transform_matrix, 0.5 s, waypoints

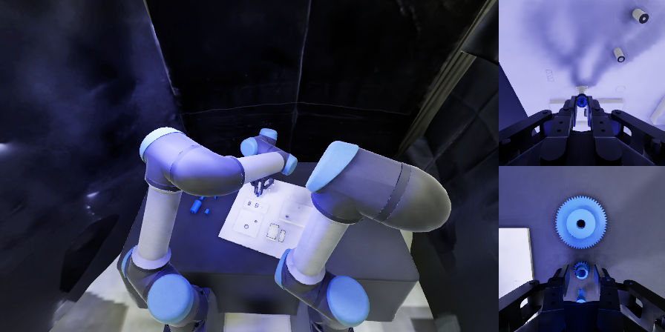R 434 -363 33, 0 0 -100, -33 -95 0, 31. L 480 -8 50, -45 15 -88, -33 -94 0, 12. Camera -120 5 932, 65 3 -76, 2 -100 -2
right matrix: 0.945 -0.327 -0.003 0.434 -0.327 -0.945 0.000 -0.363 -0.003 0.001 -1.000 0.033; gripper: 0.031
left matrix: 0.832 -0.331 -0.445 0.480 -0.293 -0.944 0.153 -0.008 -0.471 0.003 -0.882 0.050; gripper: 0.012

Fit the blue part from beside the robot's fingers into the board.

right matrix: 0.945 -0.327 -0.002 0.434 -0.327 -0.945 -0.001 -0.363 -0.002 0.001 -1.000 0.033
left matrix: 0.893 -0.326 -0.310 0.473 -0.308 -0.945 0.106 -0.005 -0.327 0.001 -0.945 0.050; gripper: 0.000
